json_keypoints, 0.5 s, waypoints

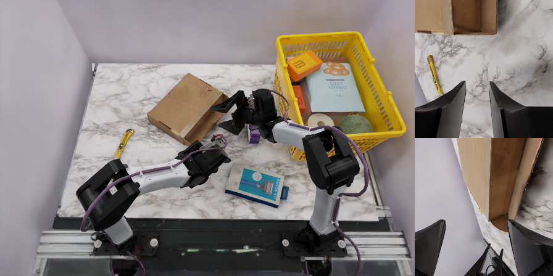R 429 -1 118, 52 73 -43, -27 -34 -90, 79. L 287 120 71, 75 15 -64, -44 -62 -65, 30. Camera -131 38 983, 48 0 -88, 0 -100 0
{"right": {"points": [365.7, -88.8, 169.7, 441.8, 16.1, 162.3, 415.5, -17.9, 73.0]}, "left": {"points": [197.0, 102.0, 148.7, 276.1, 104.8, 55.1, 297.8, 135.6, 87.7]}}

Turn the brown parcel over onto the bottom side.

{"right": {"points": [365.7, -88.8, 169.7, 442.0, 16.3, 162.8, 415.3, -18.1, 72.4]}, "left": {"points": [203.3, 66.1, 131.4, 293.7, 61.1, 48.8, 314.3, 88.0, 84.4]}}
